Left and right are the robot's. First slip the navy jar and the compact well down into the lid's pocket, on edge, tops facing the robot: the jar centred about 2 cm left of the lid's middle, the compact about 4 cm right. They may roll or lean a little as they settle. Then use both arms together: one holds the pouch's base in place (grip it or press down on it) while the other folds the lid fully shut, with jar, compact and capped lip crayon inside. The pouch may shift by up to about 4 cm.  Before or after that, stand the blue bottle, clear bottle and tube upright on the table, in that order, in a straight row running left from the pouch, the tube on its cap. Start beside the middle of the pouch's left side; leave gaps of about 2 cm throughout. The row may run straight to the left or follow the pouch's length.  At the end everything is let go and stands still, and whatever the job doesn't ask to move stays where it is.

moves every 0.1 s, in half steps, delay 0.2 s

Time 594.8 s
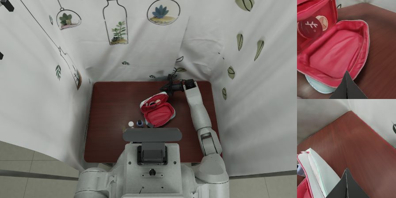C565 R522809406409540507526544586000e586786294 L511828345553543573581499442000e428793212

R531498426504510495500 L497514497
R533506421508516492500 L497514497
R535516421511520489500 L497512497
R532526422514522486500 L499510497
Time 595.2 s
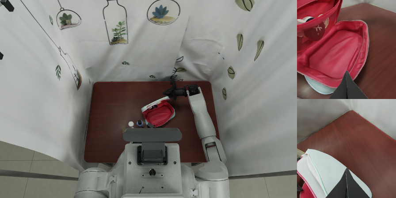C565 R527806395410542513532540586000e592790281 L511828346553543573581500442000e428793212

R531534420514524486500e509522369 L499510497
R532546422514526482500e499518366 L499510497
R533554421515528480500e492514362 L497510497
R530558428513530479500e483510369 L497510497
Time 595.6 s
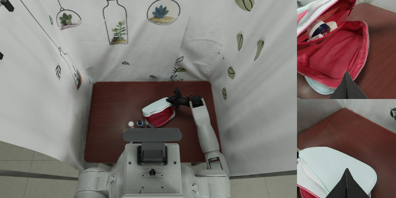C565 R533810384416546529546530583000e594794261 L512828346553543573581500442000e428793212

R525560435513530479500e475506377 L497510497
R518556447509524484500e473504402 L499510497
R510550459505516487500e478502428 L499510497
R505534476503510493500 L497510497
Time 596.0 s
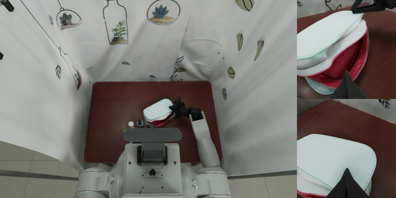C565 R538819374429552548563517576000e592796242 L512828346553543573581500442000e428793212

R506518492502506494500 L497508497
R504512495 L498508499
R503508497 L498508499
R505498498 L497496497
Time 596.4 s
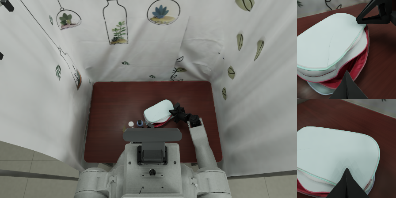C565 R538823370434553554568511572000e589796233 L512828346553543573581500442000e429794212

R505488498 L497484497
R507472494499502497514 L494466493499500502514
R511460494501500498510 L493450491500500500509
R516446492503500499530 L489436485503500499528
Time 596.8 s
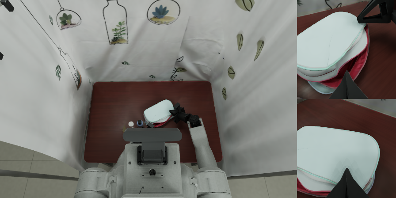C565 R539823370435553554569511572000e588796233 L511828346552544573581500442000e429794212

R522446488501500498521 L487426484506500496520
R524448484500500500533 L486428481506500496534
R520450482500498500522 L485432479503500497523
R516462487500500500521 L490442483503500497522
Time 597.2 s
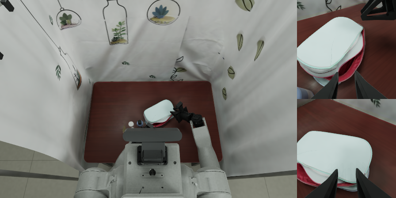C565 R542815368436554555570511571030e591795231 L510821343552546572581500442027e427792210

R511470489500500500510 L493452491503500497511
R505486493500500500505 L497470497503500497506
R501494498 L498478499
R500498500 L499480502
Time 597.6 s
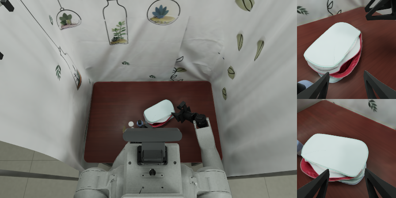C565 R545807365436554554570511571060e594794229 L507813339552547572581500442059e424790206

L501480503
L501480503
L501480503
L499486502
L500494500
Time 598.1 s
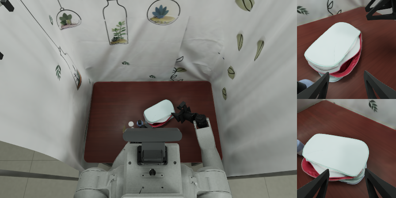C565 R545807365436554554569511571060e594794229 L507812339552546572581500442059e424790206

hold
hold
hold
hold
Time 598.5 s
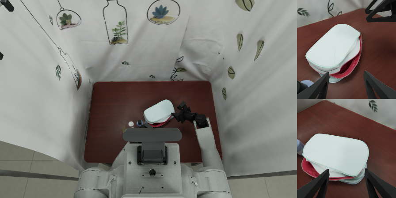C565 R545807365436554554569511571060e594794229 L507811339552546572581500442059e423790206

hold
hold
hold
hold
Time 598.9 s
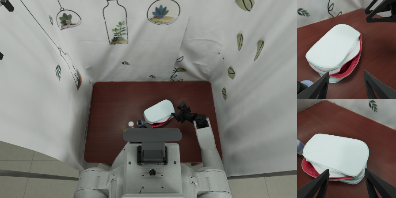C565 R545807365436554554569511571060e594794229 L507811339552545572581500442059e423790206

hold
hold
hold
hold
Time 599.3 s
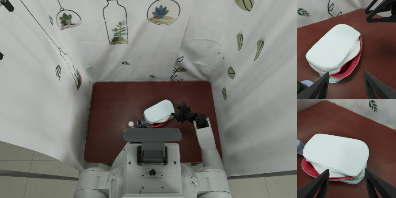C565 R545807365436554554569511571060e594794229 L507811339552545572581500442059e423790206

hold
hold
hold
hold
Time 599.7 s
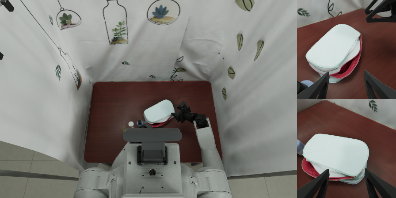C565 R545807365436554554569511571060e594794229 L507811339552545572581500442059e423790206

done
